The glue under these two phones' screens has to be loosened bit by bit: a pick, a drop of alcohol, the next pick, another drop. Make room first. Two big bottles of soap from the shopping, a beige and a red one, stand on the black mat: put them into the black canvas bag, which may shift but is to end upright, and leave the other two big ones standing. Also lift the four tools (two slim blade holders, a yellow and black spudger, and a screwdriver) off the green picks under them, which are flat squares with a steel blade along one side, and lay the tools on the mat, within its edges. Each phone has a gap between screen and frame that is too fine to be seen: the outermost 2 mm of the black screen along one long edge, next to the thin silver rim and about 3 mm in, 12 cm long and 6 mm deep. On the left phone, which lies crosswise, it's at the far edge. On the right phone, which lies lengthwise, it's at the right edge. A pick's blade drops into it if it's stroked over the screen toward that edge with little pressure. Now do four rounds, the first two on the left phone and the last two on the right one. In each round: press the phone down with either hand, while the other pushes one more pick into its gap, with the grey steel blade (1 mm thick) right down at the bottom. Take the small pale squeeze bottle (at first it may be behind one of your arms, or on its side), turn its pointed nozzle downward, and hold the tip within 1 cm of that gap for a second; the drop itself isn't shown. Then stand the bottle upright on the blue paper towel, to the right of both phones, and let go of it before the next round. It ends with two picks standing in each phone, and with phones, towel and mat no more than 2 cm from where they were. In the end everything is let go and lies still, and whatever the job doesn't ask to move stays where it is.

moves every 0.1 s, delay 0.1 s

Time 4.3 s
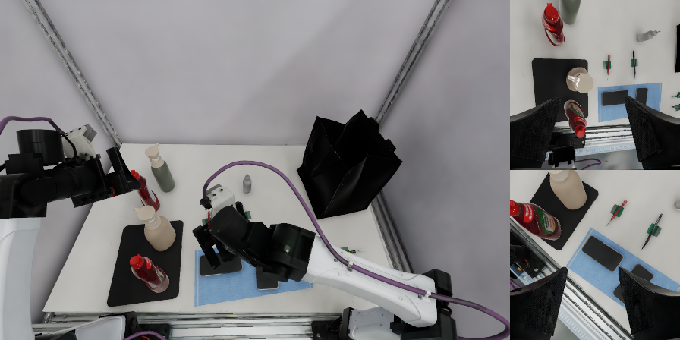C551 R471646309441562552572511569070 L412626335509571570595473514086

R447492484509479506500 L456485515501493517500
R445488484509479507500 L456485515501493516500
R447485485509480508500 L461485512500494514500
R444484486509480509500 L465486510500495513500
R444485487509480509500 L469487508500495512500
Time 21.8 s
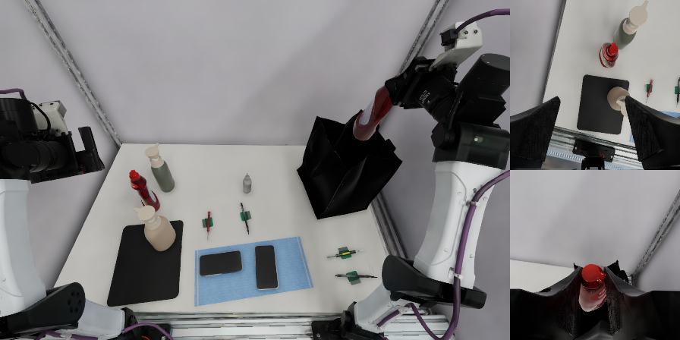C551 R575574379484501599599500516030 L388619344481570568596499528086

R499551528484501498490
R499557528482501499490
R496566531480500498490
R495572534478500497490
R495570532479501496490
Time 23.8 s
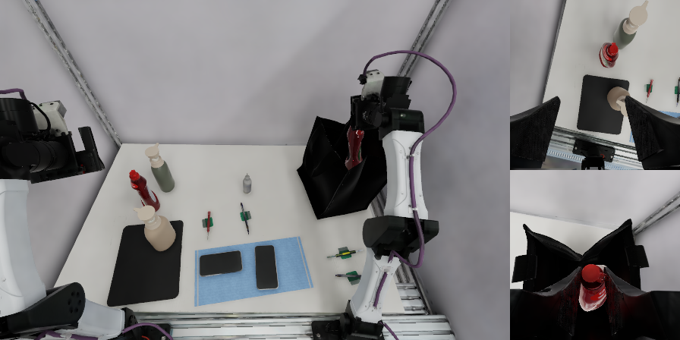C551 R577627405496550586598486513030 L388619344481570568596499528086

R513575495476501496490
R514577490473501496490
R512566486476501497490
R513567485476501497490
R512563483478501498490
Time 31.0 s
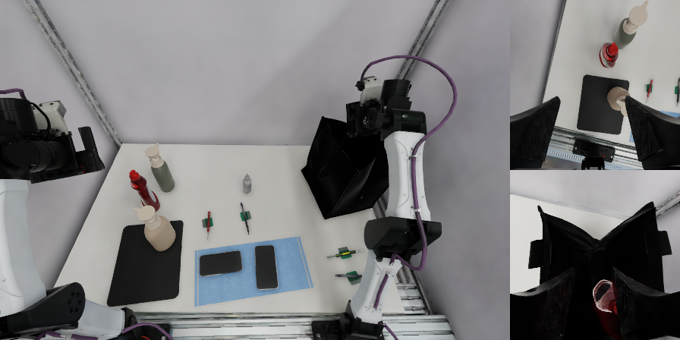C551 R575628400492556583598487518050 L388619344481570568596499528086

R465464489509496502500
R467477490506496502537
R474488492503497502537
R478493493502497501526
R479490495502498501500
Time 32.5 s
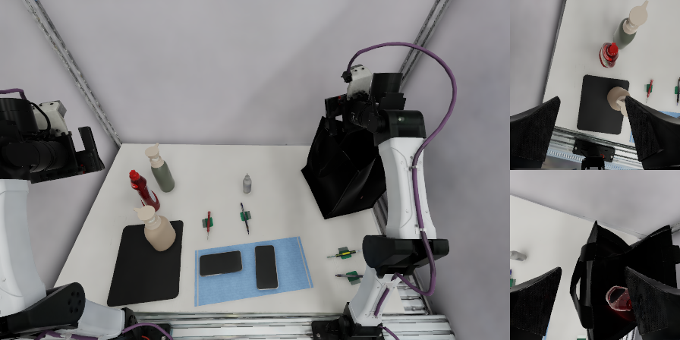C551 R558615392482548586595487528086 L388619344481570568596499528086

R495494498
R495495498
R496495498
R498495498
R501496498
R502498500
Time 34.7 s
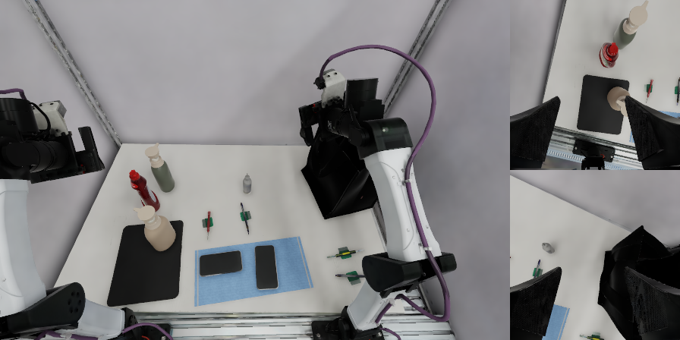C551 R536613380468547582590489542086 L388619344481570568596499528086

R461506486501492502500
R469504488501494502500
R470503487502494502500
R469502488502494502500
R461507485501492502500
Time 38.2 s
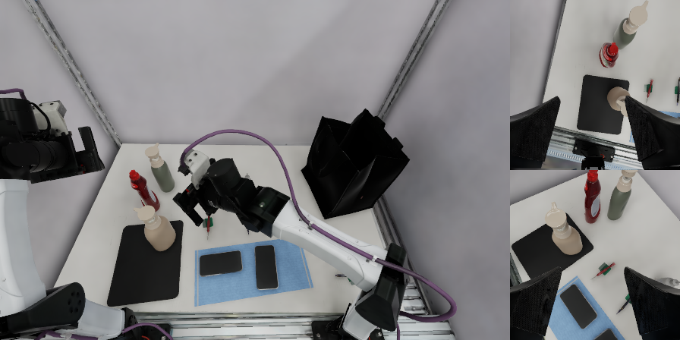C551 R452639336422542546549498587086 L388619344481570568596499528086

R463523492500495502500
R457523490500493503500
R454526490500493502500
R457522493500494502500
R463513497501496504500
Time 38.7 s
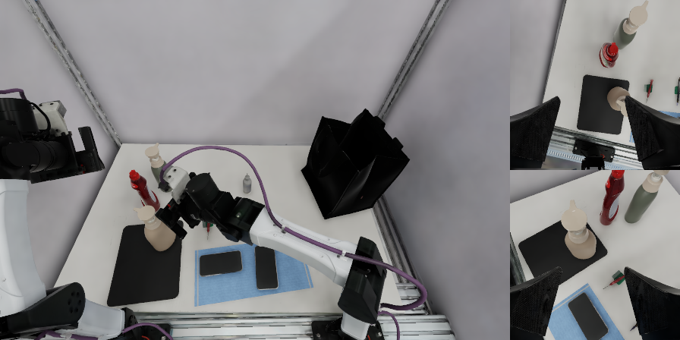C551 R440649331419543539543499590086 L388619344481570568596499528086

R469505498501497505500
R473502500501497504500
R476502502501498504500
R479503503501498503500
R482507502
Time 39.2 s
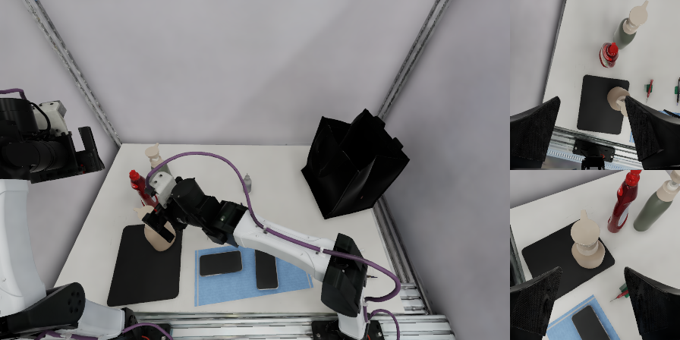C551 R432652331417541537541499591086 L388619344481570568596499528086

R483507502
R482506501
R482506501
R484505500
R487504500
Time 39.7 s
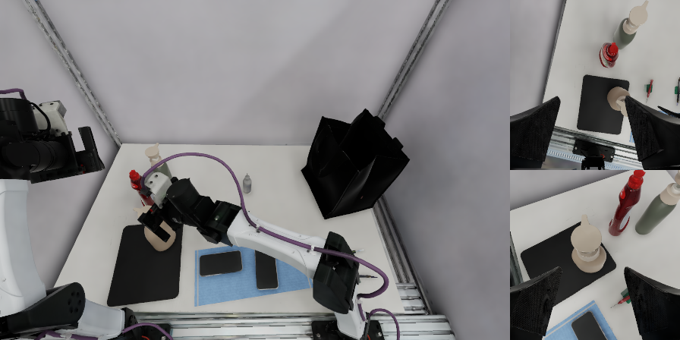C551 R428653331416541537540499592086 L388619344481570568596499528086

R490503500
R491502500
R492503500
R492503500
R493503499
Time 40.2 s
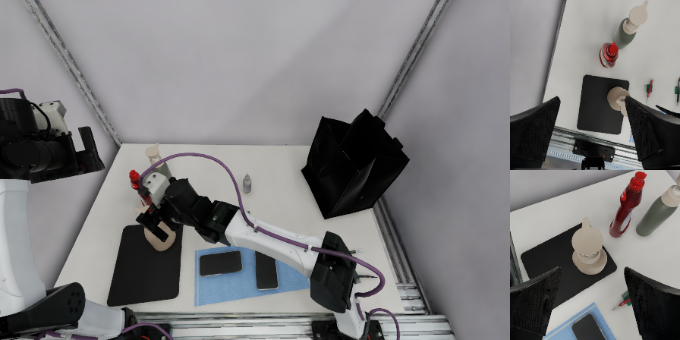C551 R427654332416540537540499592086 L388619344481570568596499528086

R495502499
R497500499
R499498500
R500498500
hold
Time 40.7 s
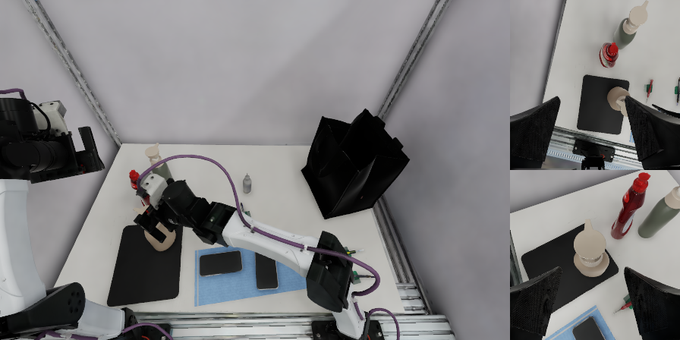C551 R425655331416540536539499592086 L388619344481570568596499528086

hold
hold
R492505503
R484508506
R483509506
R485513505
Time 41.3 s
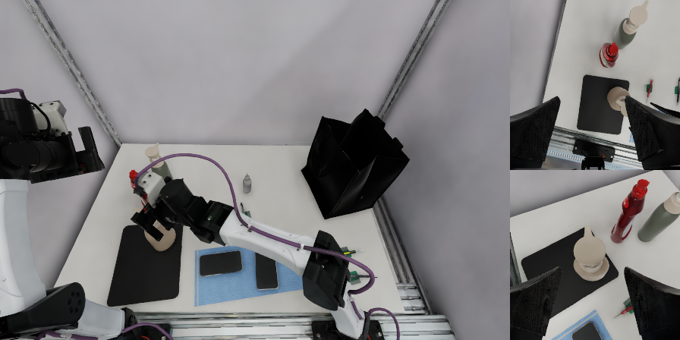C551 R422654333415538537539499592086 L388619344481570568596499528086

R488512503
R489508504
R491508503
R496510501
R496511500498500497481
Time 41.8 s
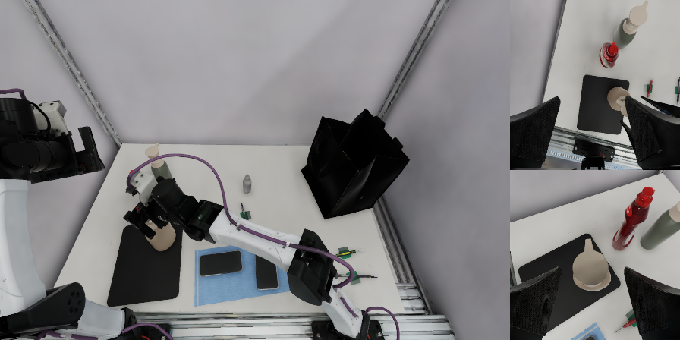C551 R417656335414537536539499592086 L388619344481570568596499528086

R496511501498500497481
R495510501498500497486
R495513501498500496500
R498513499498500496500
R501512498498500496500
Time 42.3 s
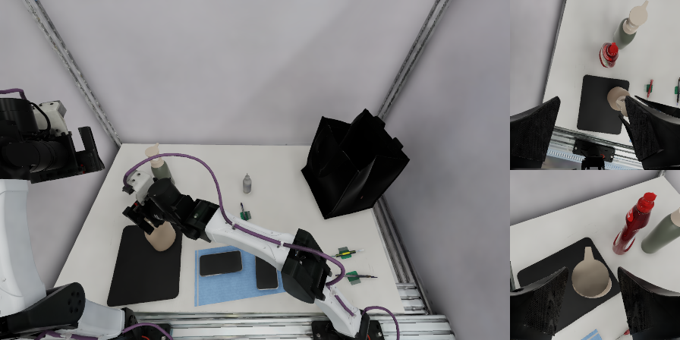C551 R414657336414536536539500592068 L388619344481570568596499528086

R503511497498500496500
R504510497498500496500
R504510497498500496500
R504510497498500496500
R503509498498500496500
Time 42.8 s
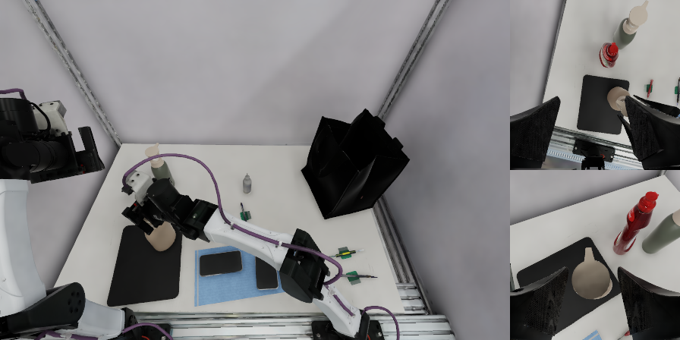C551 R413658336414537536539500592068 L388619344481570568596499528086

R503507498499500497500
R502505499
R500502500
hold
hold
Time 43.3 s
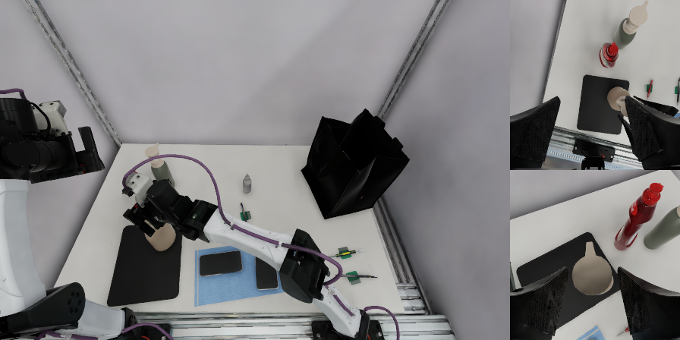C551 R414660335415540535539500592068 L388619344481570568596499528086

hold
R500501501500501500460
R500501501500501500460
R500501501500501500460
R500501500500500500460
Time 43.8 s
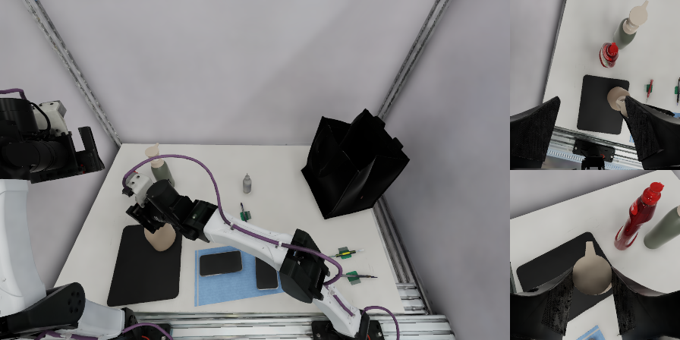C551 R414660335415540535539500592047 L388619344481570568596499528086

R499500500500500500460
R499500500500500500460
R500491500
R500482500
R505466502500501501490
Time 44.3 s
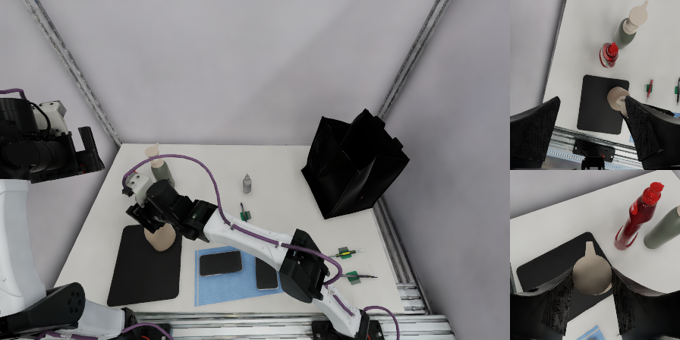C551 R414660335416540535539500592047 L388619344481570568596499528086

R511450503501502501490
R525432507502505503490
R522433508503504506490
R530416513506507511490
R522415512508506514490
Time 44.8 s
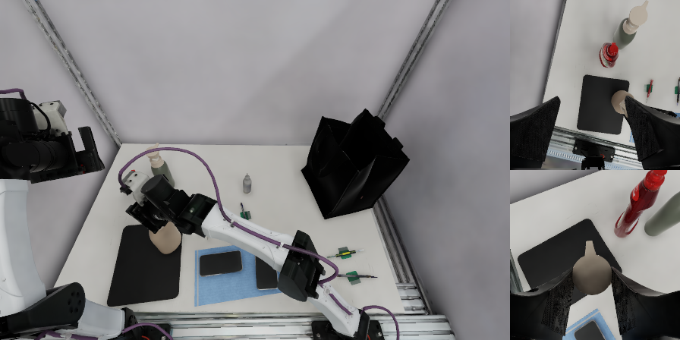C551 R418660334421551534539500592048 L388619344481570568596499528086

R520415512508505515490
R517415512509505515490
R514415512510504516490
R513415511510504517490
R510415512511504518490
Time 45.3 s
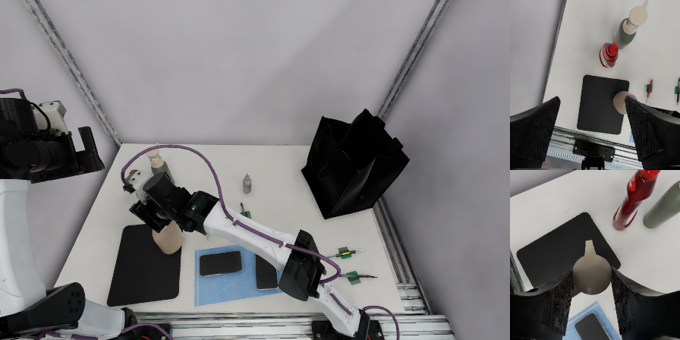C551 R421660334424555534541501591048 L388619344481570568596499528086

R509416510511503518490
R505420506510502517490
R517413505510503517490
R529414505508505514490
R544423507506507511490
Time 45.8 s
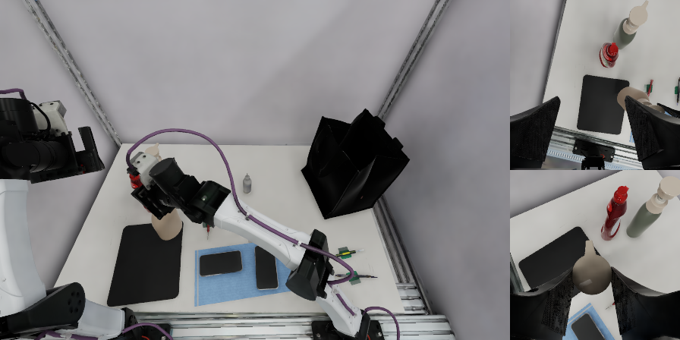C551 R425642338420544541546500589048 L388619344481570568596499528086

R553437512504510507490
R558453514502511504490
R557467514501512501490
R555478513499511499490
R553486512499511499490
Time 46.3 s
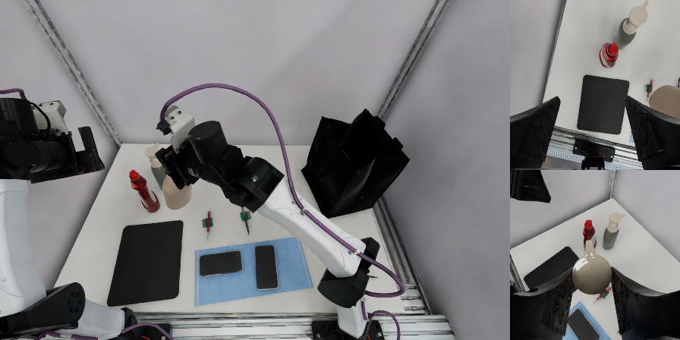C551 R447609344421528555557500582048 L388619344481570568596499528086

R553490512498511499490
R553490513499511499490
R547491513499510500490
R539494513500508500490
R531498513499507500490
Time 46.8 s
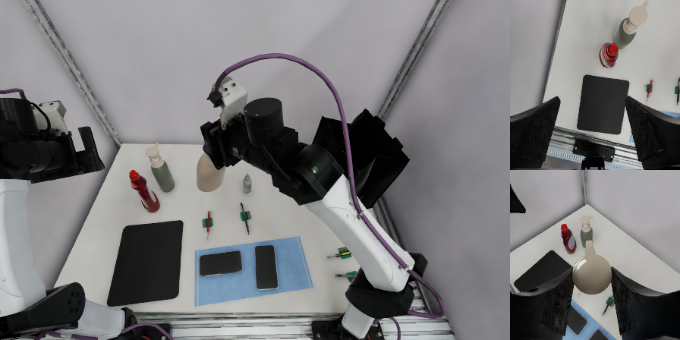C551 R472595348430523567569500572048 L388619344481570568596499528086

R515508512498504499490
R514510513498504498490
R516508514498504499490
R524502515499505499490
R519501514500504500490
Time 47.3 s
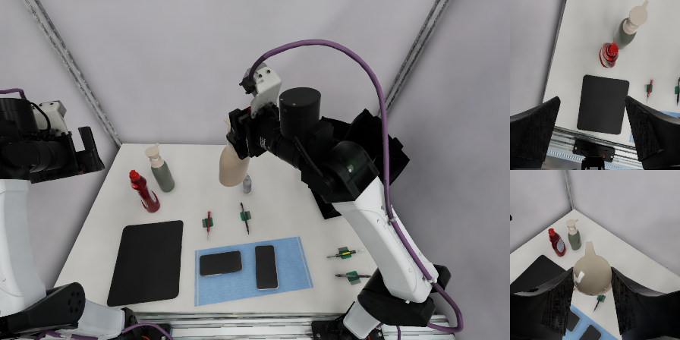C551 R485589350436520574575500566048 L388619344481570568596499528086

R520496512501504501490
R520492510502503501490
R526489512503504501490
R517493511502503501490
R520493512503504501490
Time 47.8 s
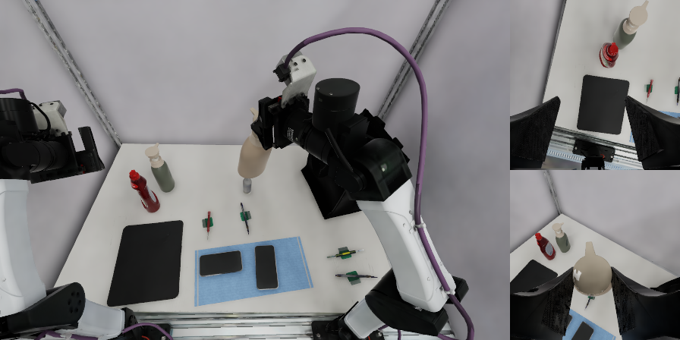C551 R499583353443517580581501558047 L388619344481570568596499528086

R521493512503504501490
R526492514503505501490
R518496515502503500490
R520495515502503500490
R521495515502503500490
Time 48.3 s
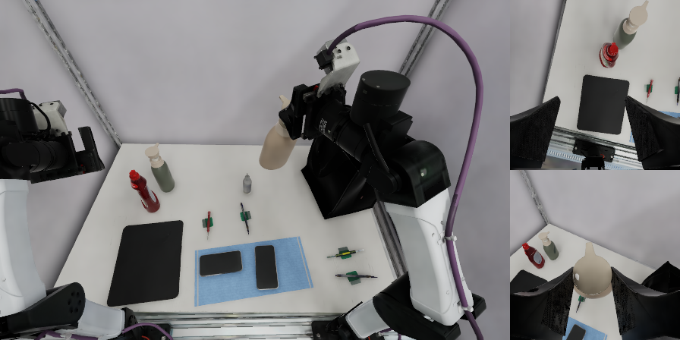C551 R514576354451511586587501549047 L388619344481570568596499528086

R525495515502504500490
R518498515
R519497515502503500490
R520497516502502500490
R526497519502503500490
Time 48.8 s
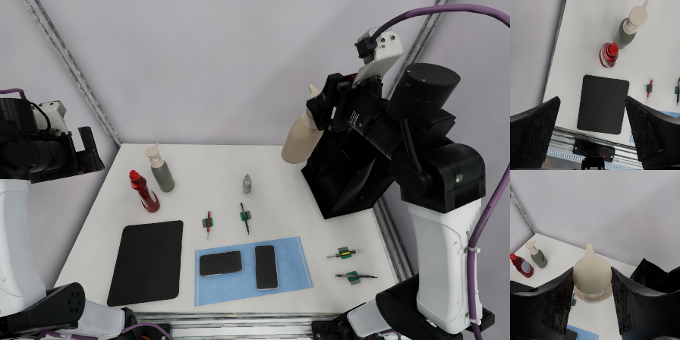C551 R527570354459506591591501541047 L388619344481570568596499528086

R519500520
R520499522502502500490
R521500524502502500490
R526500526502502500490
R520500526
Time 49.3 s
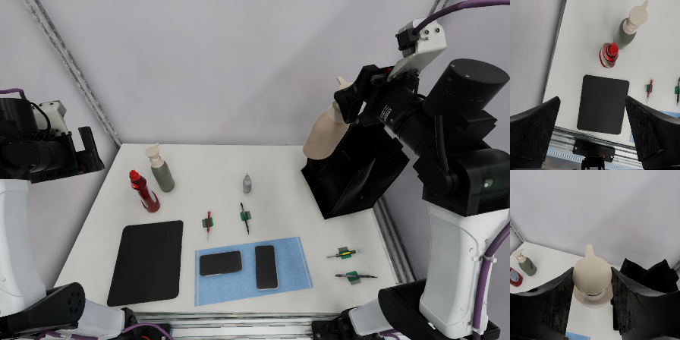C551 R541566355468501595595501532047 L388619344481570568596499528086

R522498528502502500490
R523499532502502499490
R528504539501503499490
R522514545497502499490
R527521552496503500490
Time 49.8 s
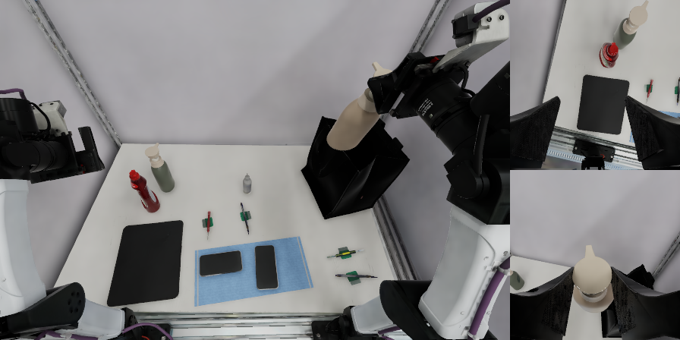C551 R554557353477491597597499523047 L388619344481570568596499528086

R530520555496503500490
R537519555497503500490
R530516553
R531519557498502500490
R531521558499502500490
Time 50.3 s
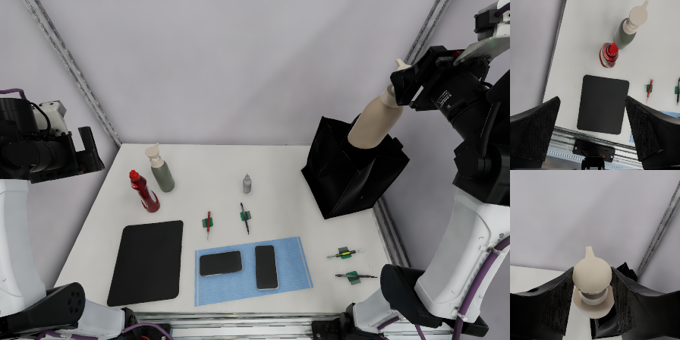C551 R567558359487492599599500513047 L388619344481570568596499528086

R535522560499503500490
R529522557
R529527560498503500490
R525530561498502500490
R525533561498502500490
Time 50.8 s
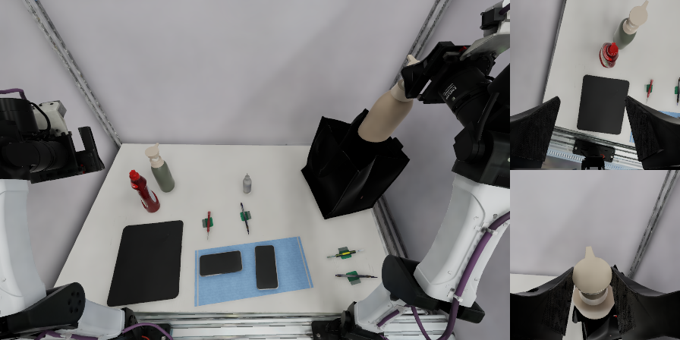C551 R575560367492491599600500508047 L388619344481570568596499528086

R525533559498503500490
R523531554498503500490
R520527549
R517527547
R516530547498501500490
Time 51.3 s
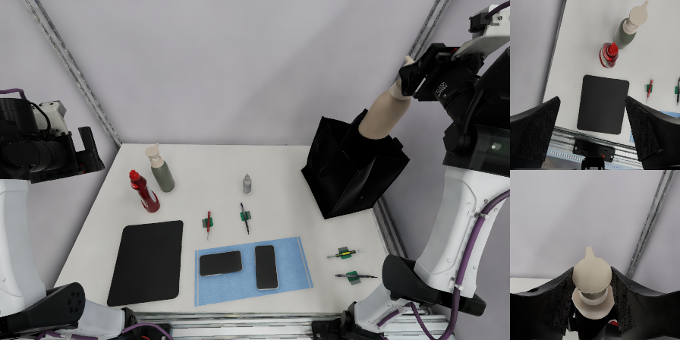C551 R579563374495491599600500505047 L388619344481570568596499528086

R516533547496502501490
R515532544496502501490
R514530543497501500490
R513530543
R512530542497500500490
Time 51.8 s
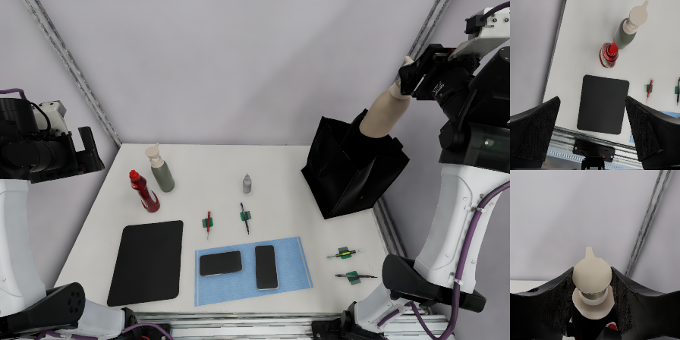C551 R581565377497491600600500503047 L388619344481570568596499528086

R511529540497500500490
R510528539497500500490
R510527538497500500490
R510527537497500501490
R510528537496500501490
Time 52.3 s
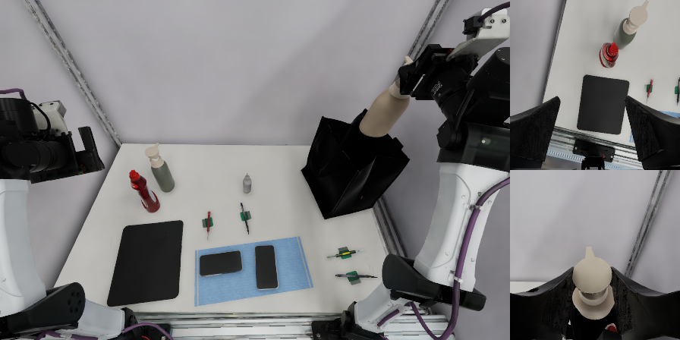C551 R581566378497491600600500503047 L388619344481570568596499528086

R509527535496500501490
R507521527497500500490
R504510514
R500496500
R497484492505499498490
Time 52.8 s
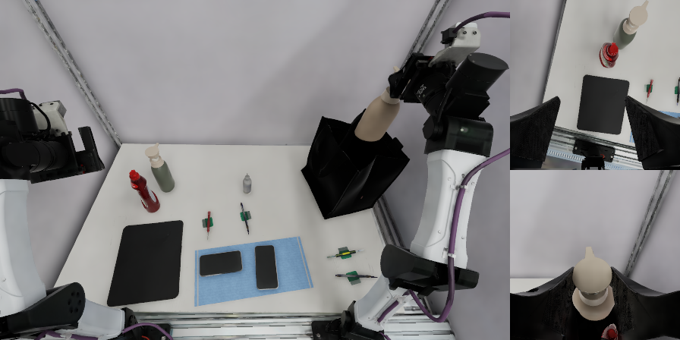C551 R585577389498499600600502502047 L388619344481570568596499528086

R496482490505499498490
R496484490504499498490
R495487491503499499490
R496487491503499499490
R496495494501500499490
R497504498499500499490
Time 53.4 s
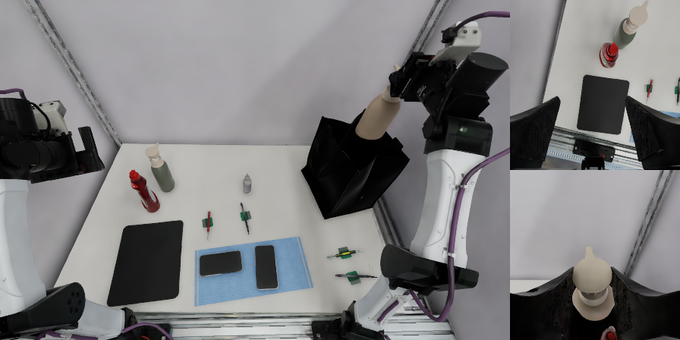C551 R585576390498497600600501502047 L388619344481570568596499528086

R498513506495500500490
R499525516491500500490
R500541525487500501490
R501556531484499502490
R503567534482500503490
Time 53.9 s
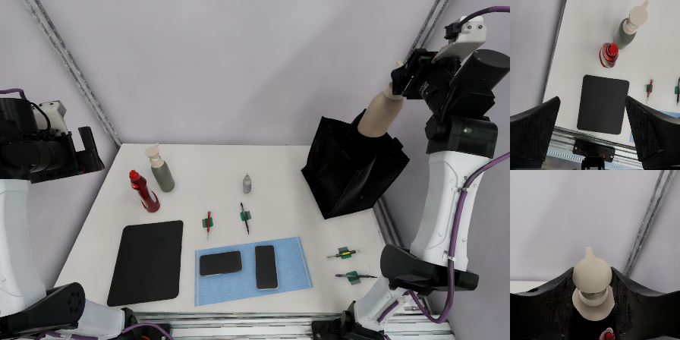C551 R584573388498495600600499502047 L388619344481570568596499528086

R504574538479500504490
R504566534481500504490
R503565535480500504490
R499565532480500504490
R495564529481500504490
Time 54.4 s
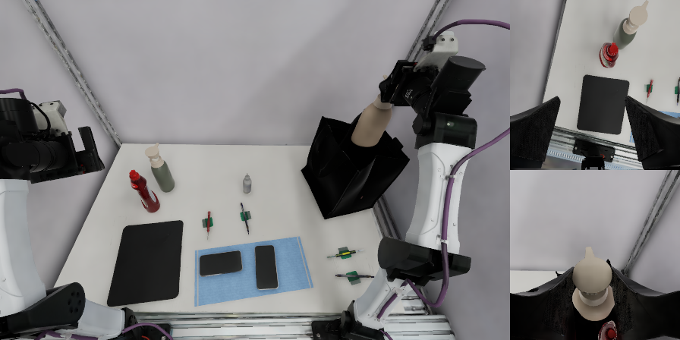C551 R584587397497508600600500503047 L388619344481570568596499528086

R493559524483500504490
R491564525482500505490
R491570528480500505490
R492574529479500505490
R492582526476500506490
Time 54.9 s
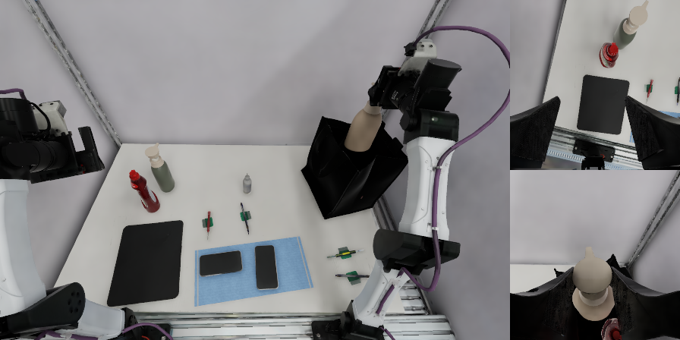C551 R582597403497517599600502503047 L388619344481570568596499528086

R490583518475500506490
R490575510476500506490
R490574506477499506490
R492581505476499506490
R494576505477499505490
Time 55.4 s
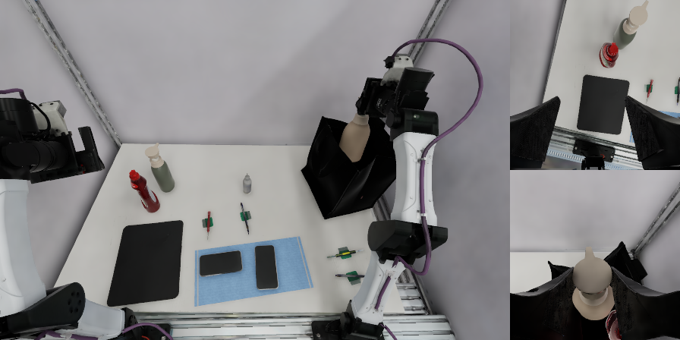C551 R580611408497530595600504502047 L388619344481570568596499528086

R494578504477499505490
R494574503476499505490
R494578501474499505490
R494572501475499504490
R494577498475499504490
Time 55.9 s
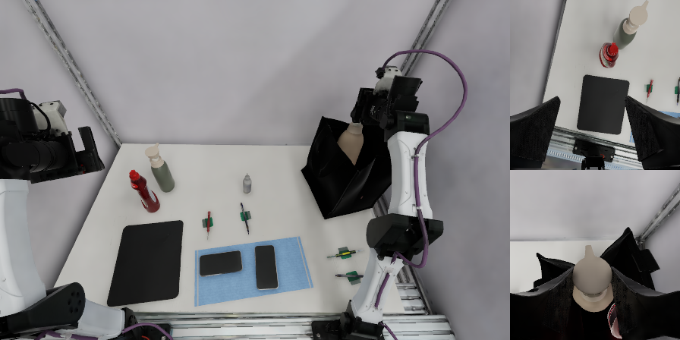C551 R580624410496541591600506502047 L388619344481570568596499528086

R492577495475498503490
R492575493478498503490
R492579493480498503490
R492576492480499504490
R491575488477499505490
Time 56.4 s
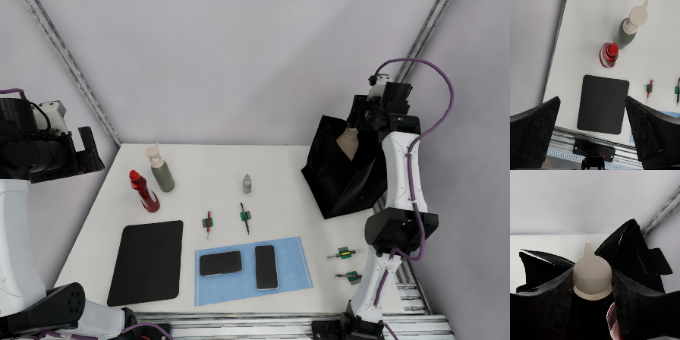C551 R581631413496544589600504502047 L388619344481570568596499528086

R491574487475499505490
R491565488478499505490
R491573487478499505490
R491573487478499505490
R491573487477499505490
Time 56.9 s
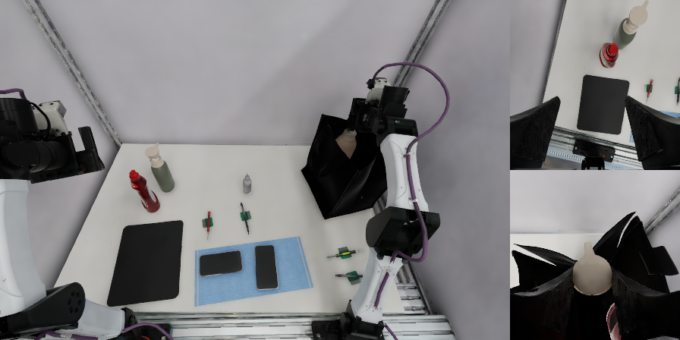C551 R581634413496545589600504502047 L388619344481570568596499528086

R491573485475499505490
R491573485475499505490
R491573485475499505490
R491573485475499506490
R491571484475499506490
R492576484475499506490
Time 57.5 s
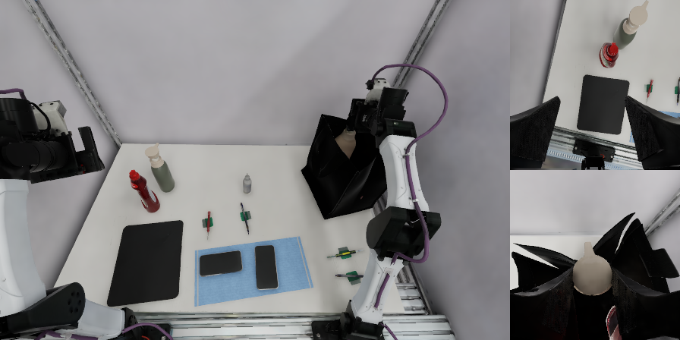C551 R580635413496544590600504502047 L388619344481570568596499528086

R492573483476499505490
R492573482475500505490
R492573479473500506490
R493574478472500506490
R493574478472500506490
